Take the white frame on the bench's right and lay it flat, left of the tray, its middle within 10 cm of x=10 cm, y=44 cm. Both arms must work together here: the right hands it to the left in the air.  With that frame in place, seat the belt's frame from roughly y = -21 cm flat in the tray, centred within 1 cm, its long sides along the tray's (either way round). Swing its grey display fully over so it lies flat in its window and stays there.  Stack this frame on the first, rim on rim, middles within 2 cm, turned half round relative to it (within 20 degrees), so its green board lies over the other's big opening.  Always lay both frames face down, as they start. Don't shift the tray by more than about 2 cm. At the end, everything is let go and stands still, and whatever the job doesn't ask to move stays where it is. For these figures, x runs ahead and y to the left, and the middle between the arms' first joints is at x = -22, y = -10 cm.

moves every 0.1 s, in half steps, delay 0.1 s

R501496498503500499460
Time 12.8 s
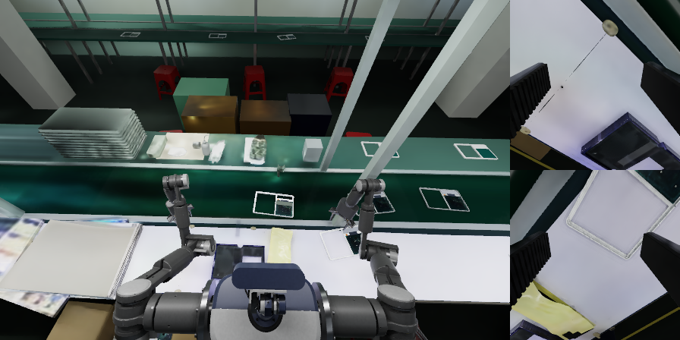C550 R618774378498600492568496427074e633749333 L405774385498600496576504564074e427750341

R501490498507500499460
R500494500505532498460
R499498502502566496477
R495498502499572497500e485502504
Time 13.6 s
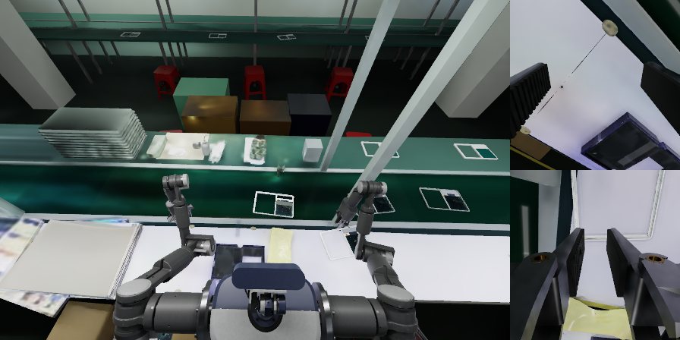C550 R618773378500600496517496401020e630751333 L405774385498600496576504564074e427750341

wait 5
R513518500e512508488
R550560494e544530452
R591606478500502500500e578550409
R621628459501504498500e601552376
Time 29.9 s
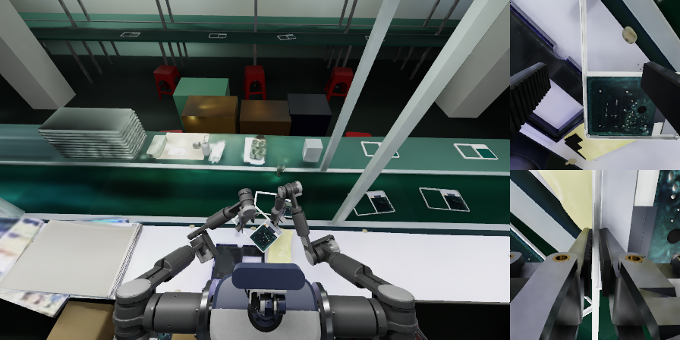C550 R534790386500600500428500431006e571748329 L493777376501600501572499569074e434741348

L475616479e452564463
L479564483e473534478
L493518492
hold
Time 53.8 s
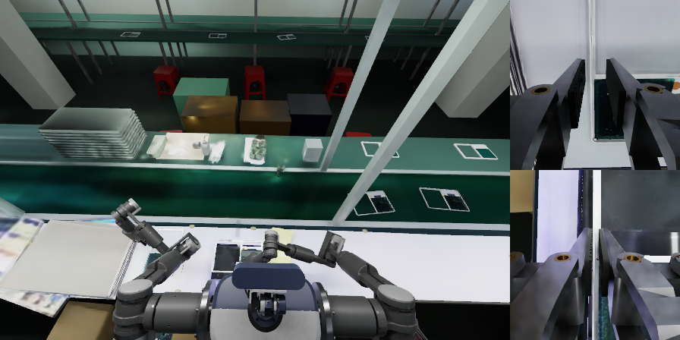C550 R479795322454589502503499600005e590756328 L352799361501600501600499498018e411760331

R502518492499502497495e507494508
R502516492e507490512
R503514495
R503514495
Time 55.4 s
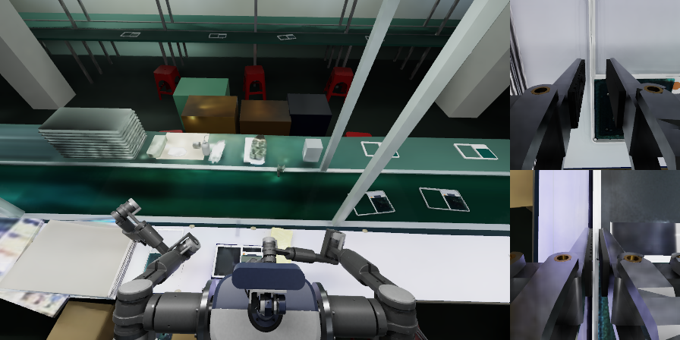C550 R479804319455589502504500600005e593754331 L352799361501600501600499498018e411760331

R502504501
R500504500e504490511
R500506500e505488513
R501506503
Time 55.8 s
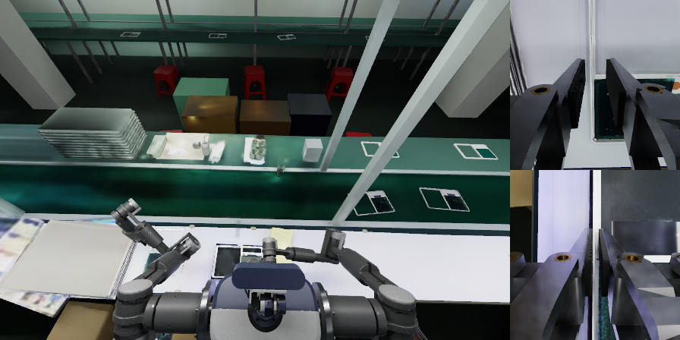C550 R479805318455589502504500600005e594753331 L352799361501600501600499498018e411760331

R502504501
R500504500
R500506500
R500504500
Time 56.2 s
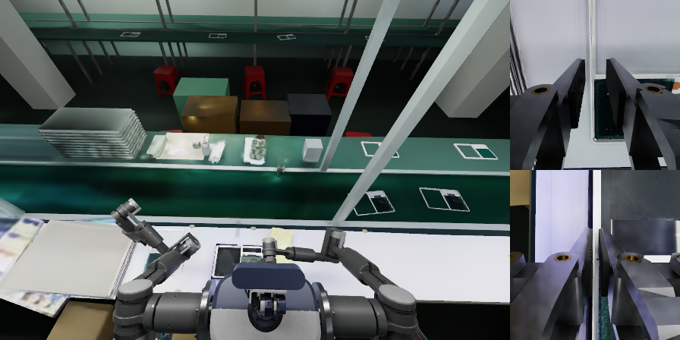C550 R479806318455589502504500600005e594753332 L352799361501600501600499498018e411760331

Re504490511
Re504490511
hold
hold
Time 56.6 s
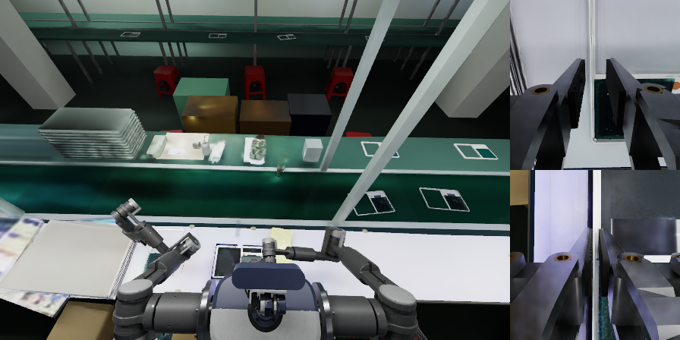C550 R479806318455589502504500600005e594752333 L352799361501600501600499498018e411760331

hold
R502500501500502500495
R503502504
R503502504
R504502504501502503495
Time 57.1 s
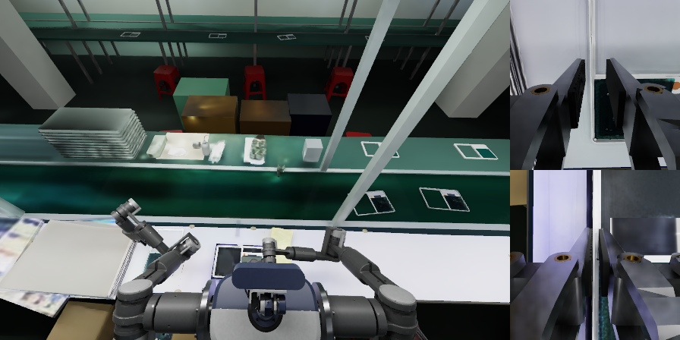C550 R480807319455589502505500600005e595752333 L352799361501600501600499498018e411760331

R503502504
R504504502e504488511
R502504501e500486513
R503504504
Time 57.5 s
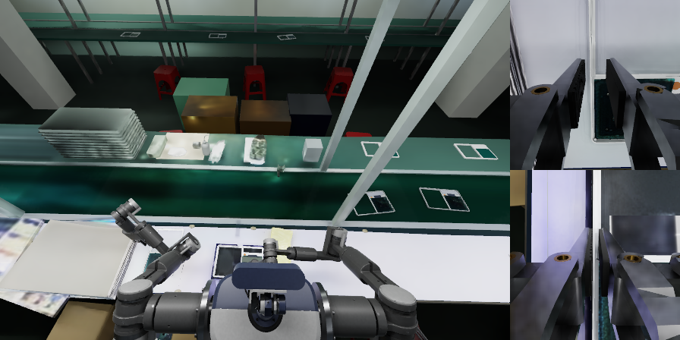C550 R480807319454589502505500600005e596751334 L352799361501600501600499498018e411760331

R502504501
R500506500
R500506500
R500504500
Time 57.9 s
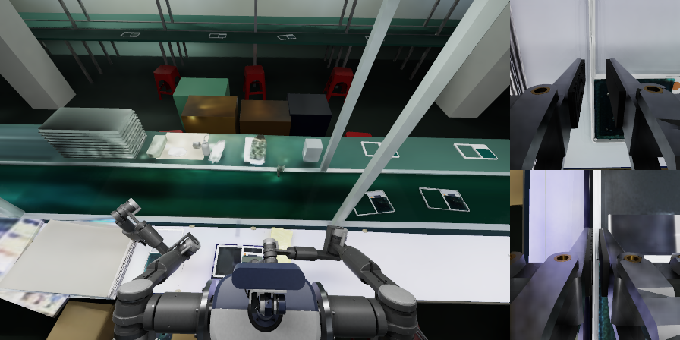C550 R480808319454589502505500600005e597750334 L352799361501600501600499498018e411760331

R500504500e500490509
R502506501e500490509
R503506504
R500504500
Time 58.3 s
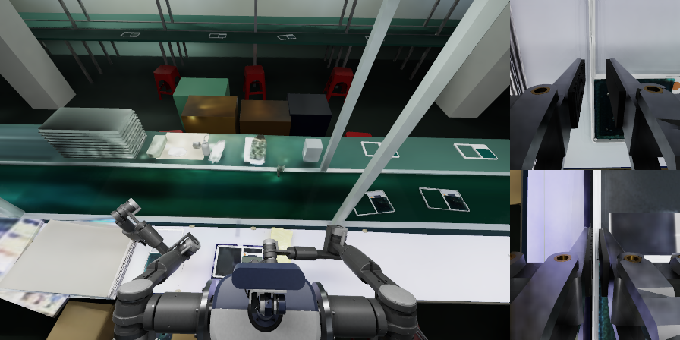C550 R480809319454589502505500600005e597750335 L352799361501600501600499498018e411760331

R500504500
R500506500
R500500500
R500500500
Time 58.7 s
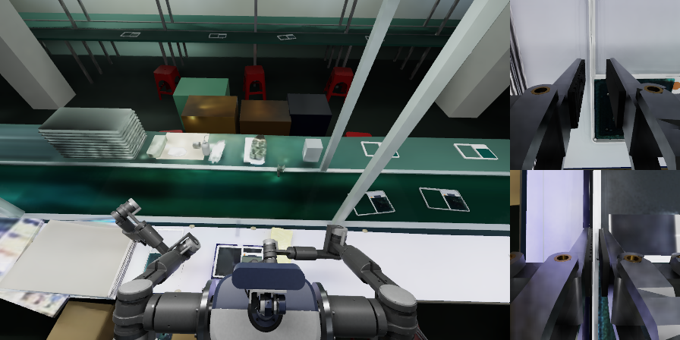C550 R479809319453588502505500600005e597750335 L352799361501600501600499498018e411760331

hold
R500500500
R502496501
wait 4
R500498500
R500496500
R500494500500498500495
R500496500
R502498501
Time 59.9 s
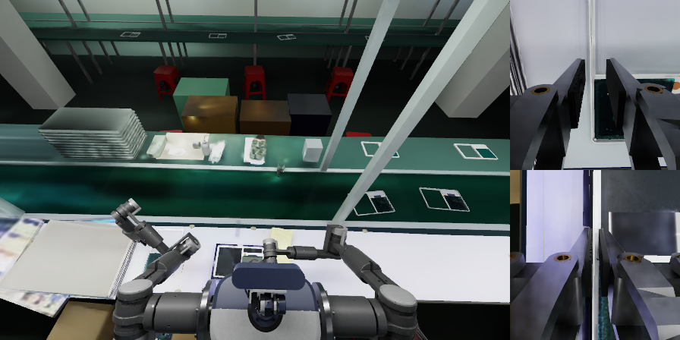C550 R480809319454589502505500600005e597749336 L352799361501600501600499498018e411760331

R504498502e501488512
R504500502e501486512
R503502504
R502504501
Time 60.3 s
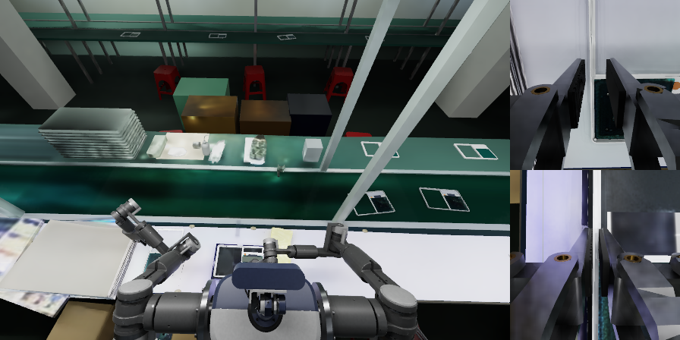C550 R480808320454589502504500600005e597748337 L352799361501600501600499498018e411760331

R500504500
R500504500
R500504500
R500504500
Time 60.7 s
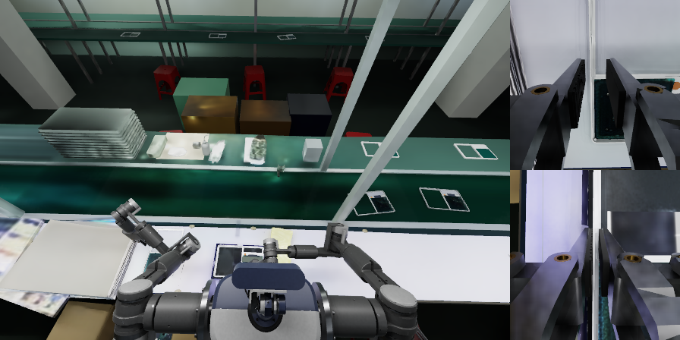C550 R480809320454589502504500600005e598748337 L352799361501600501600499498018e411760331

R500506500
R500506500e496492507
R500500500
R500500500
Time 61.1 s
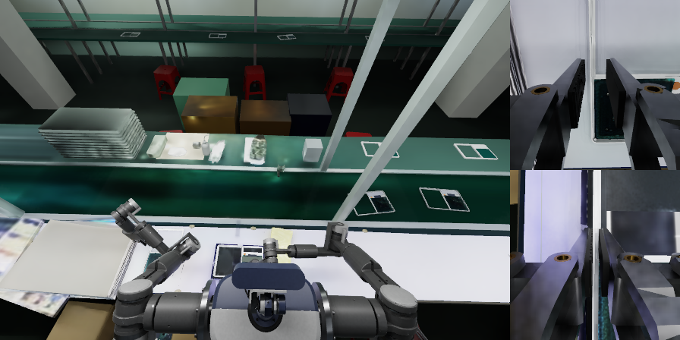C550 R480809320453588502504500600005e598747337 L352799361501600501600499498018e411760331

hold
R501500498
R503498499
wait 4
R500500500500500500516
R500500500500500500516
R500500500500500500514
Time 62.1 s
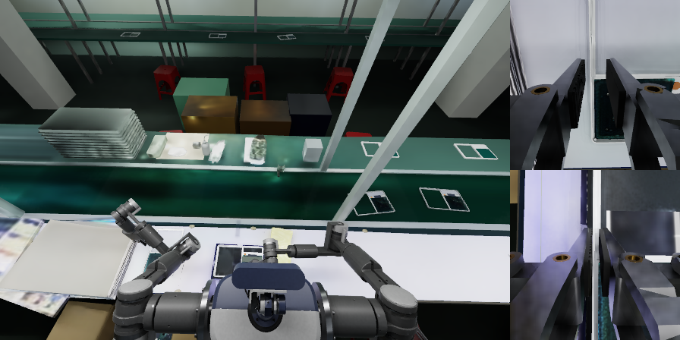C550 R480809320453588503504499600015e598747338 L352799361501600501600499498018e411760331

R500500500499500502505
hold
hold
hold
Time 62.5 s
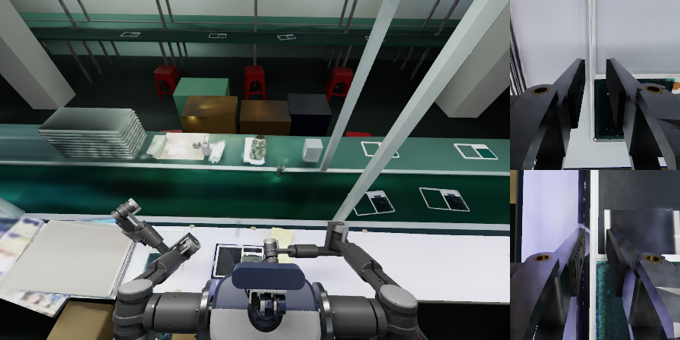C550 R480809320453588503504499600019e598746338 L352799361501600501600499498018e411760331

R498480499
R500464500
R497452501500500500539
R496448503500500500539
R496468503502500501527
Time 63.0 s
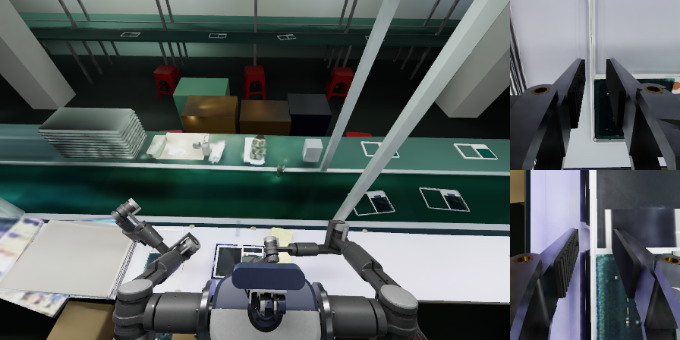C550 R482802320455589502505501600049e597744340 L352799361501600501600499498018e411760331

R496490503502500501508
hold
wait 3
R516512530500500496500e513488511
R550534596499500484500e531460531
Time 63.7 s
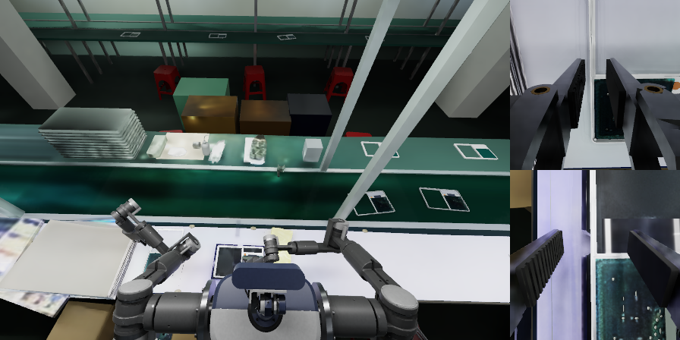C550 R481800320454589502504500600056e597742341 L352799361501600501600499498018e411760331

R576540649500502478500e543438544
R566524637502506483500e536444536
R531508569502504492500e514474516
R506500519
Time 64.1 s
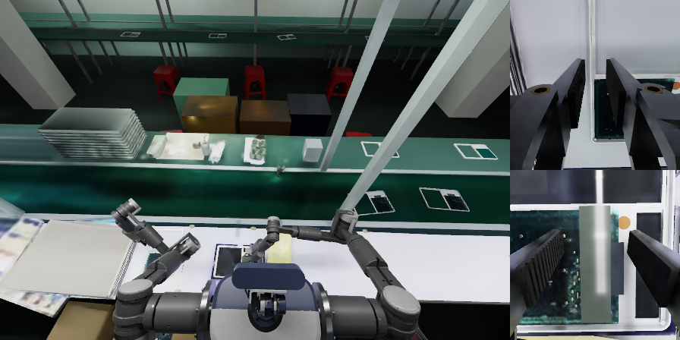C550 R494807344466594502506500600056e603733347 L352799361501600501600499498018e411760331

hold
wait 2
R499500502
R496502500
R496502500
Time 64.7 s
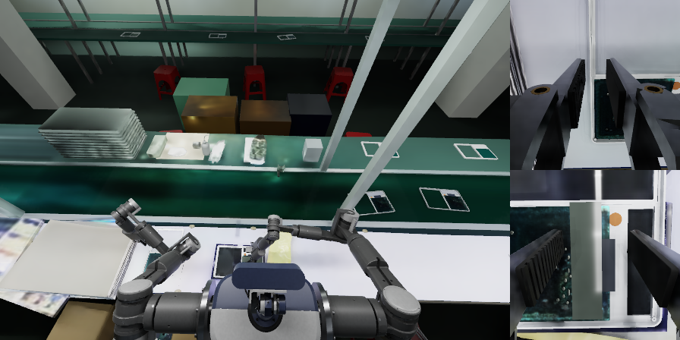C550 R494807345466594502505500600056e604732348 L352799361501600501600499498018e411760331

R496500500
R496500500
R496502500500502500500
hold
